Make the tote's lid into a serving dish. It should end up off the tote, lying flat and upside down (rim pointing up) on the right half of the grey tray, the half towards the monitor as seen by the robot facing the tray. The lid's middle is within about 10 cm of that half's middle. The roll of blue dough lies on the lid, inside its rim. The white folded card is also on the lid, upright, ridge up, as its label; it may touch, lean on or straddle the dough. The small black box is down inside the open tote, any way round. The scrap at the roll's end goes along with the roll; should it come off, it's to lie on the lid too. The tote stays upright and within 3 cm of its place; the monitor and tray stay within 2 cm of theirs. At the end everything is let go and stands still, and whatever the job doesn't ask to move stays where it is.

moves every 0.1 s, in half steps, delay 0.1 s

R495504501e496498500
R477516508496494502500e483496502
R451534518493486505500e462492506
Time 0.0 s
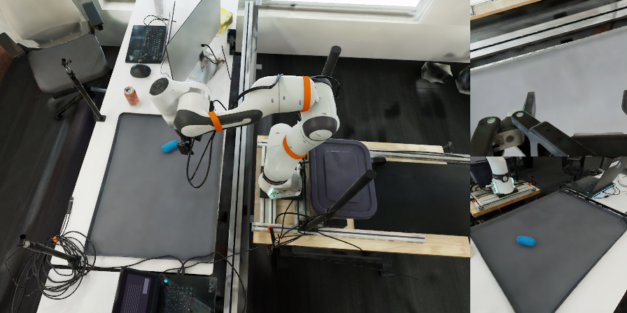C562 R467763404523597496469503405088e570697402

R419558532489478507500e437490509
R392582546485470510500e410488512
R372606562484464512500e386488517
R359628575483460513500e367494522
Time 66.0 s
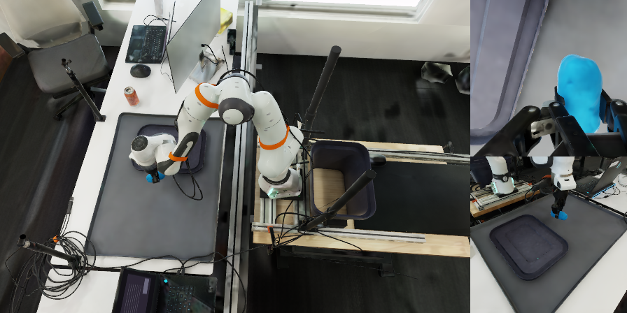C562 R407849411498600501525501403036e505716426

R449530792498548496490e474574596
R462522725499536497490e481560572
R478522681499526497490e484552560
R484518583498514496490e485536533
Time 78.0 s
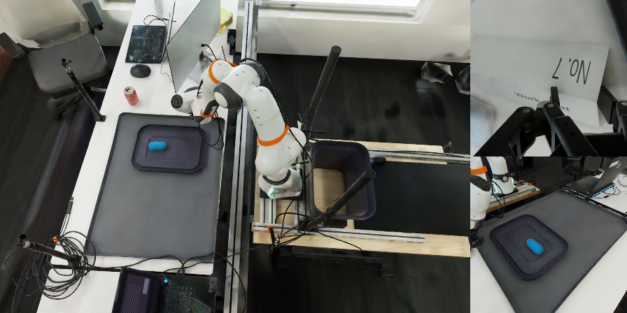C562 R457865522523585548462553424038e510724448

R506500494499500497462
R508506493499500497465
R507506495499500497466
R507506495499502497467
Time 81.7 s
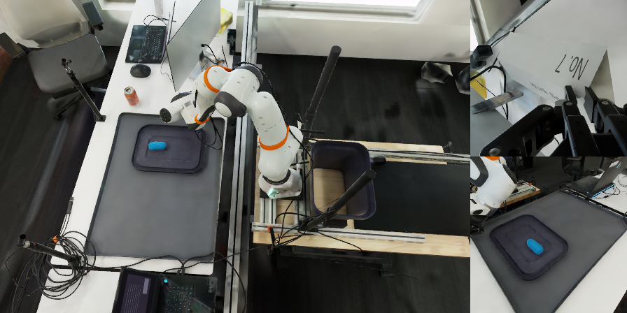C562 R454843515533564569473577442015e508716432

R405518281503472499490e469494417
R424514245505470499490e474490402
R449512232504468498490e487488395
R475506300502476497490e497488422
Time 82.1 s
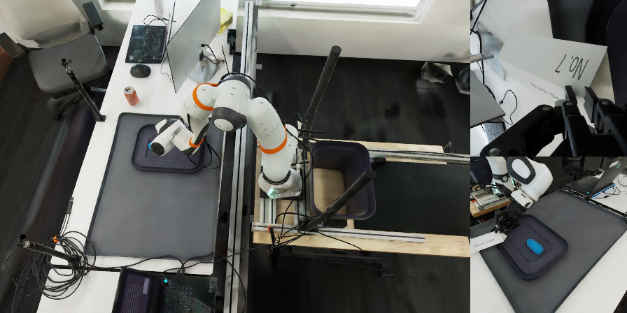C562 R437848478519563576484578439015e502715419

R491502289504474498490e503488416
R505500311504476498490e507488423
R514498349503482499490e510488439
R517496403501490498490e511490460
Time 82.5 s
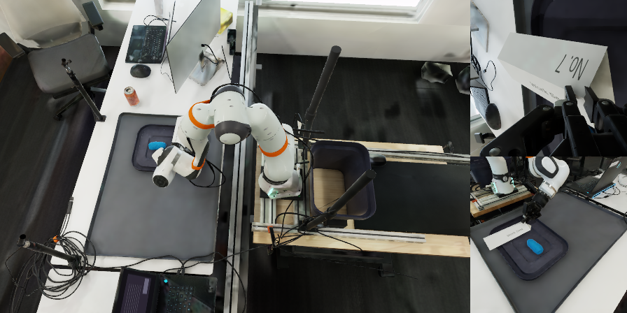C562 R433850446506561579495580440015e501715407

R516494456
R512494491
R510494503497506498490
R510496503497506498490
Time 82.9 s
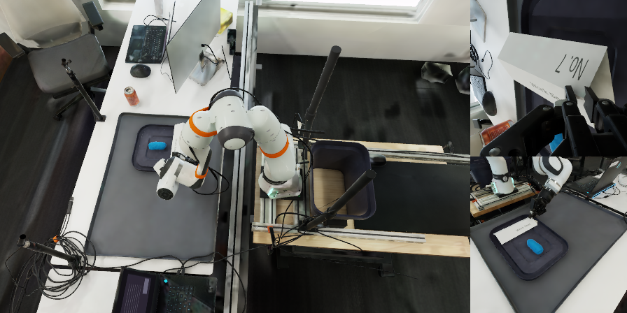C562 R434849437502559580498580441015e502714402

R509496501498506496490
R507498500
R505498499
hold
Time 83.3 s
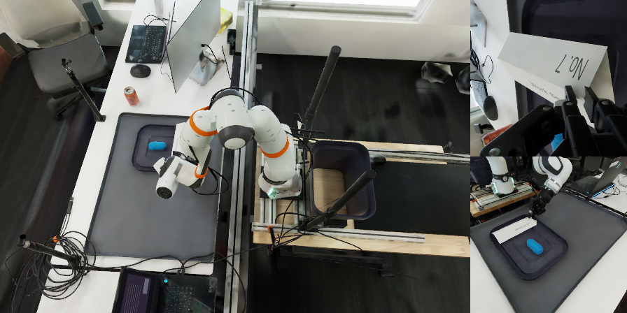C562 R435849437504560580496580440015e502714402

hold
hold
hold
hold
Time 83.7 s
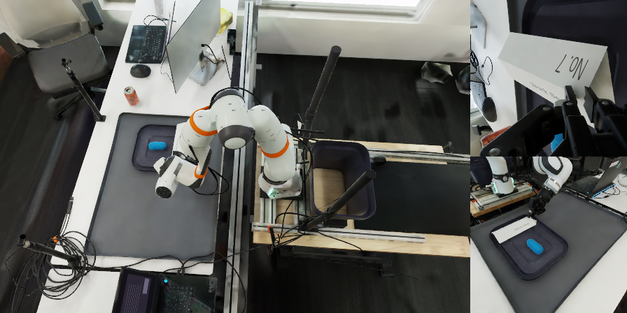C562 R435849437505560580497580440015e502713402

hold
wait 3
R497530501
R497560501
R497568501
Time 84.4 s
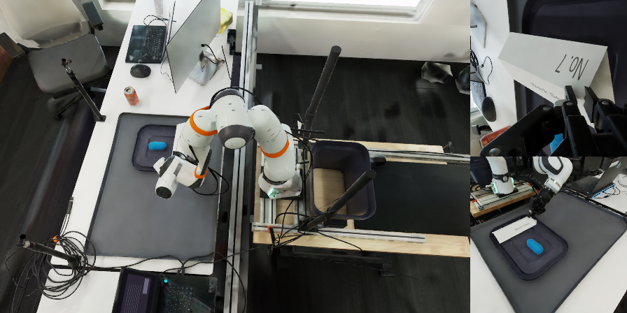C562 R435849437505560580498580440015e502714402

R493568500
R487560502
R483544502500498507533
R482532503500498507533
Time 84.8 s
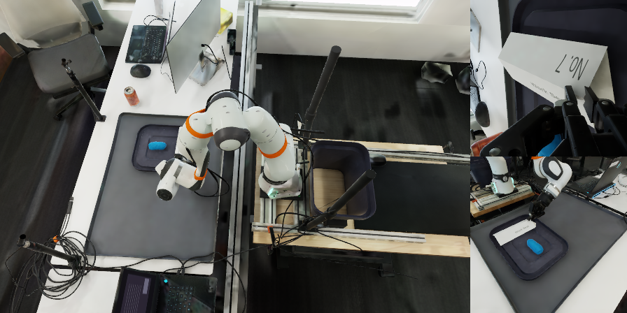C562 R437856437508560580499580440015e498717402

R483524502500498507533
R485520503500498507524
R486520504500498507515
R486520504500498507506
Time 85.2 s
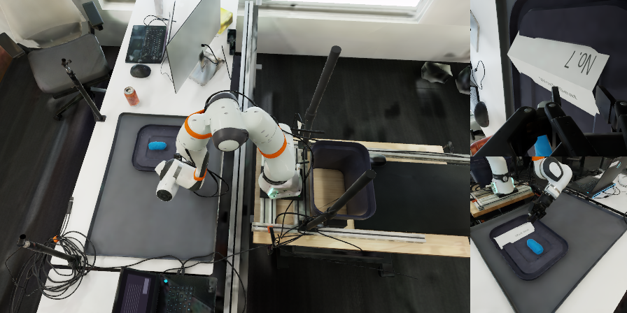C562 R436856437507560580498580440049e497718402

R489520503499498506500
R492516502
R495510501
R497502501
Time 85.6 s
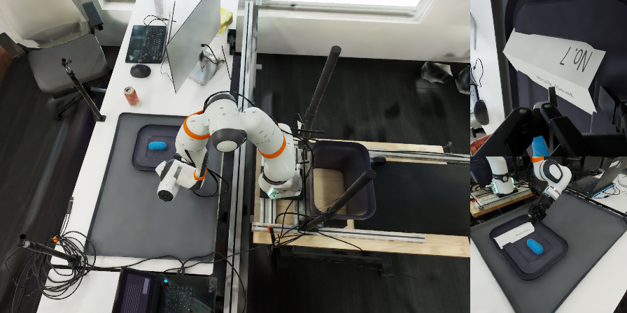C562 R435859437505560580497580440049e496719403

hold
R499496497
R499496497
R501496487
R499496474
R500474461501500498507
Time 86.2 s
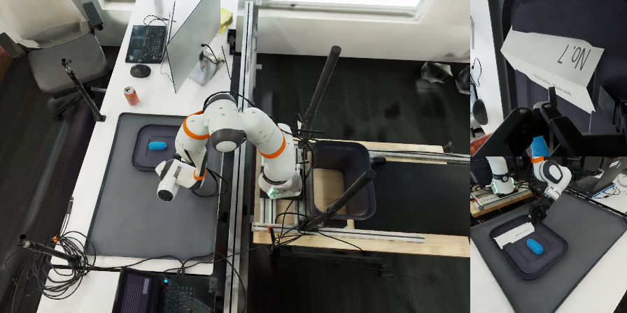C562 R434859437504561579497580440049e496719402

R502450453501500498507
R505404452501502498506
R511360458
R514374471
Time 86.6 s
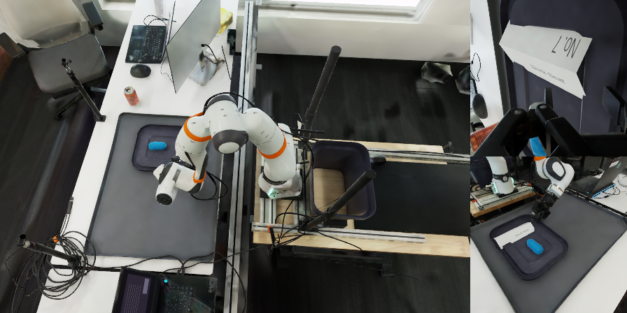C562 R432855431503561579496579439055e498718401

R522406485501502494500
R533448496502502492500
R537476500503502490500
R536488502503502490500
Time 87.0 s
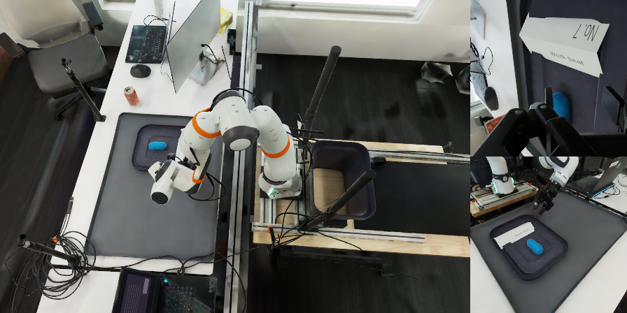C562 R430843428501561579494579439055e505712400

R532488500503502490500
R524486498501502494500
R514486496
R505488499
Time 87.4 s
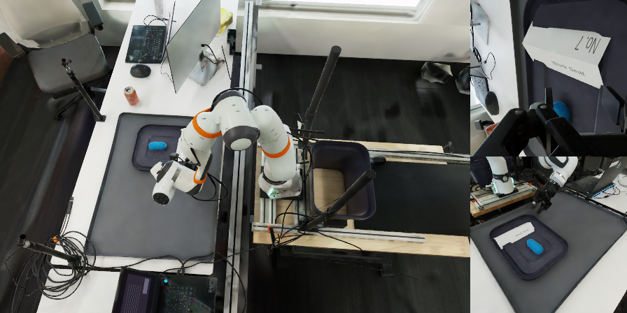C562 R434843428504560580497580440055e505711400

R502492501
hold
hold
R499504502
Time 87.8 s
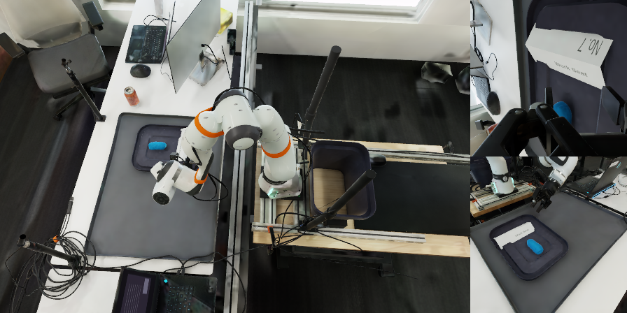C562 R434841428504560580497580440055e507710400

R499506502
R497504501
R497504501
R497504501
R497504501
R496504500
R497504498
R497504498
R497504498
R497504498
R497504498
R496504500
R493496492e498502496
R481474466e503498490
R469440422499498497500e515492479
R464396371499496495500e530484464
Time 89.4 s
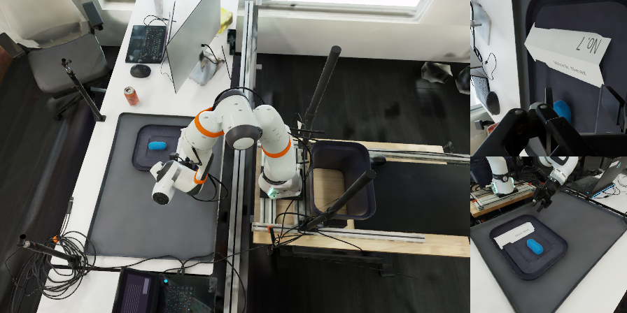C562 R433840426504561579497579439055e507710399

R470350316496492491500e547476451
R496312264490486485500e568466442
R509348318494488487500e558472455
R544332292488484481500e569470457
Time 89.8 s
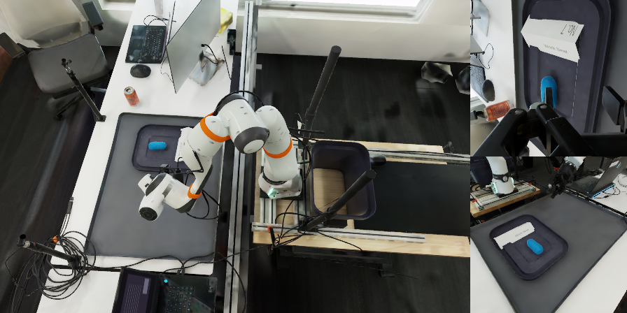C562 R429819395503565576503576435055e513707393

R590318265480478470500e576470461
R578360321483484474500e558478471
R625330284476474465500e573476470
R595380361485480475500e551482483
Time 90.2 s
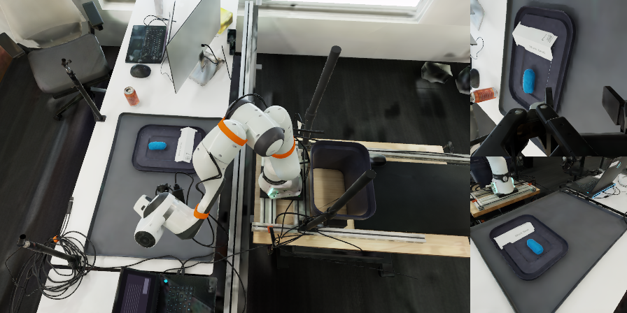C562 R440797363504572569518567428055e522704387

R655348321478468462500e564482482
R617388378484474472500e546486488
R687348341477460459500e564484489
R641386392483468469500e550488494
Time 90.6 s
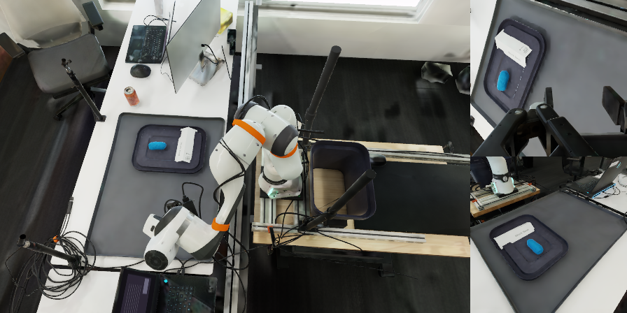C562 R458781341507578562537556426055e530701385

R711346371478452457500e565486496
R655386416486464469500e548490498
R722352409481448457500e560488500
R661392446489460468500e543492502
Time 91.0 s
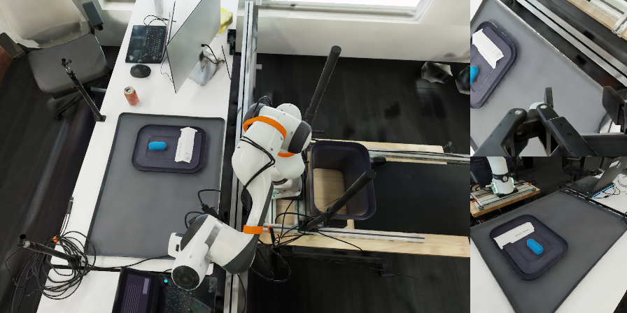C562 R485763323510583555561539431055e538699384

R719362449486444457500e554490506
R754344472484430452500e562490513
R697376487488446461500e547492511
R700372510488440465500e552492518
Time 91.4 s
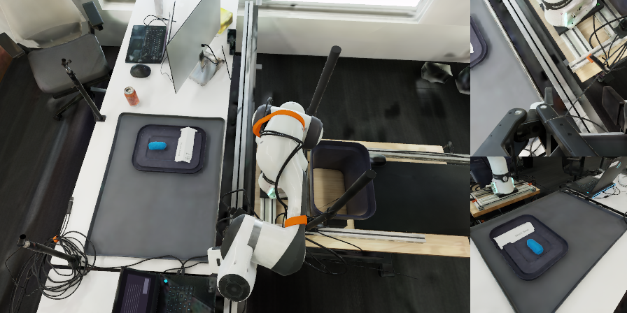C562 R519744313513585552584518450055e546698385

R686382530491440467500e547494518
R671394539494444466500e540496514
R624420537496456475500e531498511
R565452528499476486500e517498507
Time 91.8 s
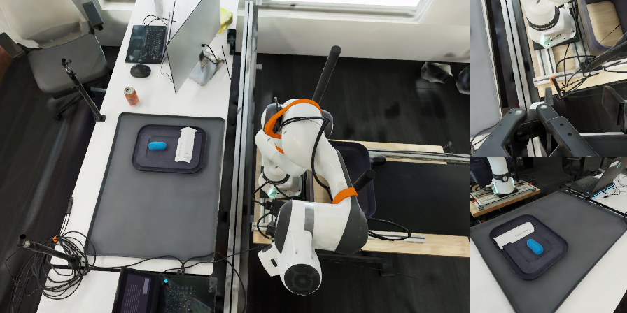C562 R548728316512585551597501477055e553697387

R518476517501490491500
R497488510501498494500
R492494507
R495494509
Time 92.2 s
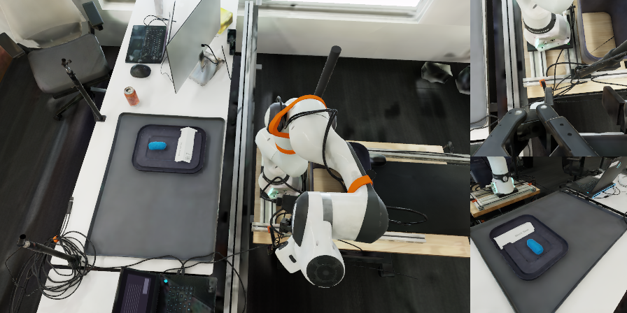C562 R554724318511586550599497485055e556697388

R498494508
R500494507
R500494504
R499496502
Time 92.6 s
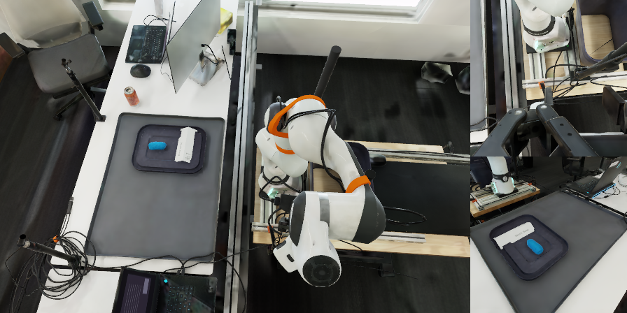C562 R553723319512585551599496484055e555697388

hold
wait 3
R505498499e501500498
R519494499496494502500e510500503
R540486498491488504500e522498510
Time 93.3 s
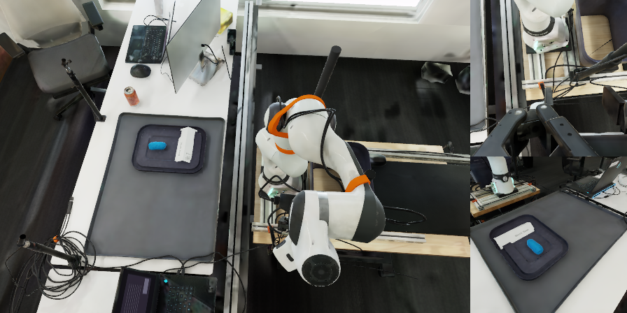C562 R553723319512585551599495484055e555697388

R567480500486480508500e540498519
R597476501480472511500e561500531
R624476502475464515500e583502541
R647484502470458520500e604506549
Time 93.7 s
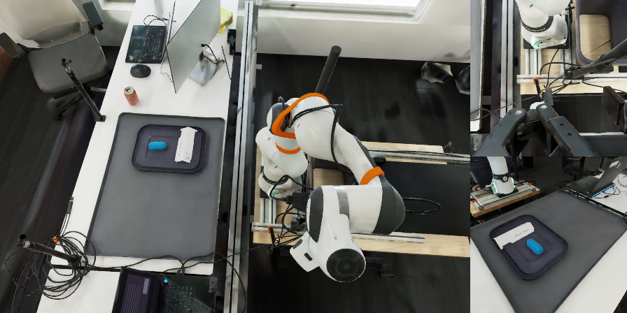C562 R565719319506588547600495497055e561697390

R668498501470452524500e622514552
R686520499470446529500e637524552
R699548495475442532500e649536547
R707580493480440535500e658550539
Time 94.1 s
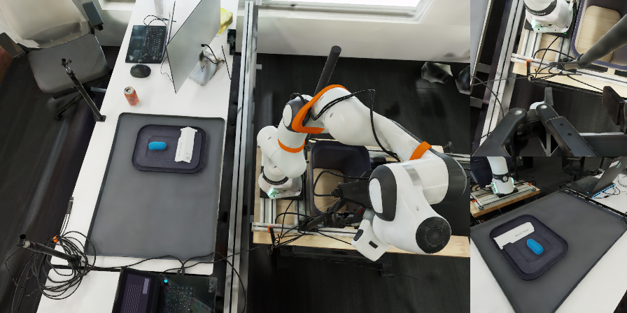C562 R589718321489593536598503520055e572698395

R710614488487438539500e664566528
R705652485493436540500e666582517
R697690480502436540500e666596504
R628650475503454532500e624580498
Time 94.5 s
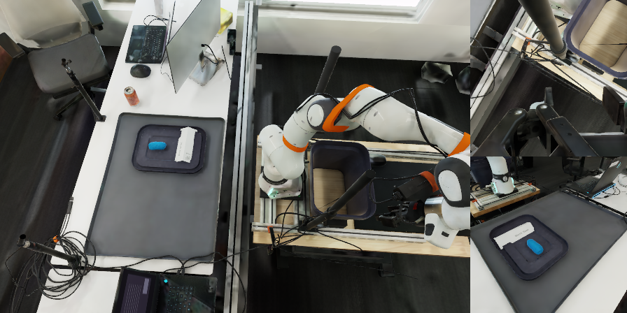C562 R627735324463590523582520554055e594706399

R616674472510456531500e619590486
R609702475520454530500e614600476
R616746487530450529500e611612465
R582694483521462524500e586592471
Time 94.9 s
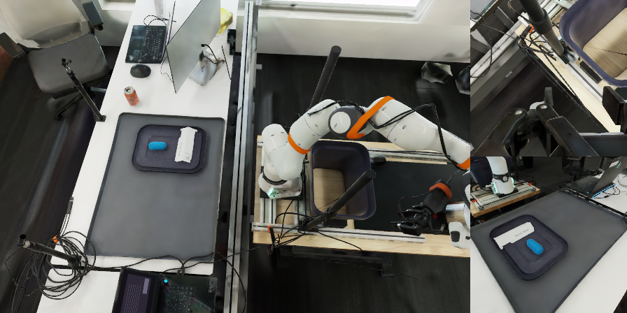C562 R644758326449583521566524571055e608716399

R569716489525462524500e585604469
R557732498532462521500e578612465
R554760515540462519500e573620457
R532700505529472514500e555596465
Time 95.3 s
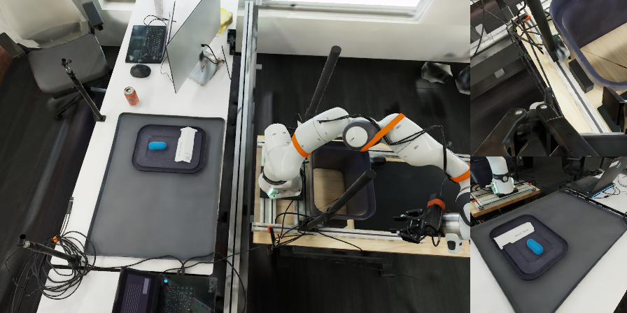C562 R656790329436574522549516586055e619729396

R519704511531476514500e552600463
R509698521535476511500e543598462
R505704535540478507500e536598458
R497700540540480507500e532596461
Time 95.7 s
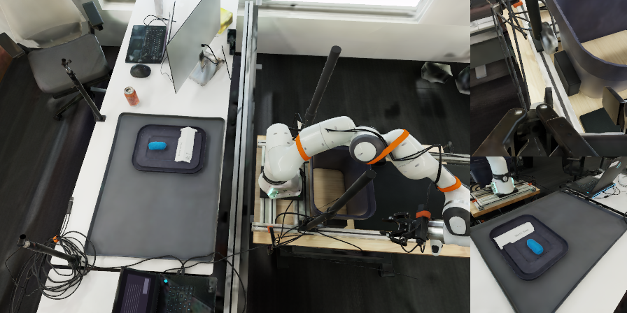C562 R659819335429564527537502593055e627742392

R491678536534484506500e526588464
R489642526528488504500e520574470
R491600511517492503500e512554475
R497560498509496501500e507534481
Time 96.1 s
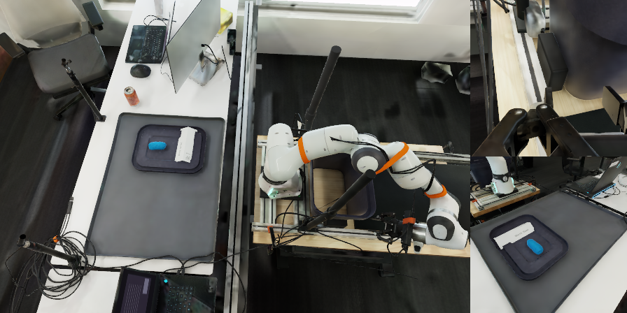C562 R658842343424556533531487594055e630752389

R499536490
R500526488
R497524489
R496524491
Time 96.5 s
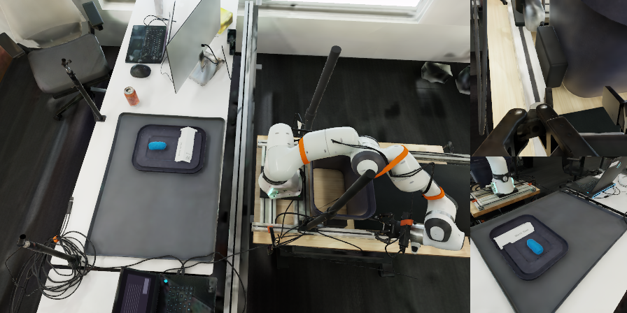C562 R659845344424556534530484594055e631755387

R493526492
R493524492
R495520493
R497514494
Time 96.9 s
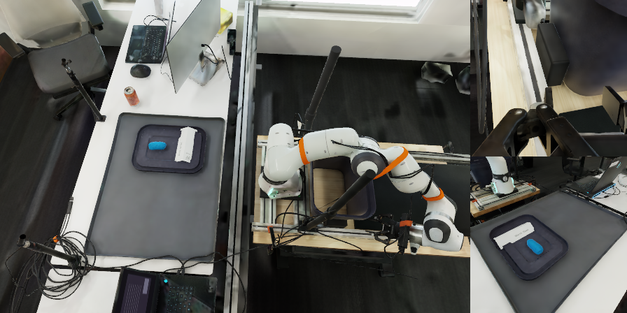C562 R658847343424556534530483594055e631756386

R499506497
R501498498
R501496498
R501494498
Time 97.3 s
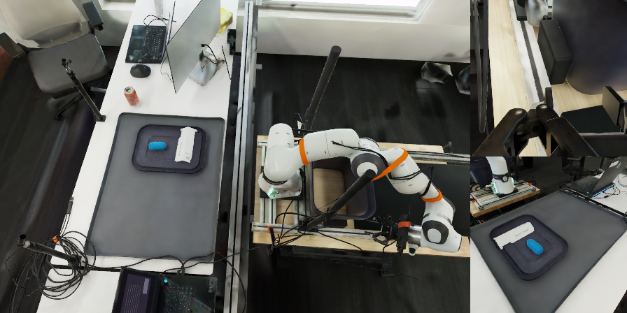C562 R658849343424556534530484594055e631757386

R499496497
R497496498
R497496498
R497496498
R496496500
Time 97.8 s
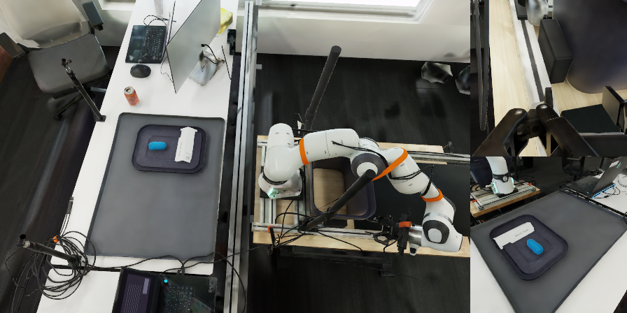C562 R658848342424556534530484594055e631757386

R497496501
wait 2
R476512509499500513494
R456528516500498528494
R435542525499498541500
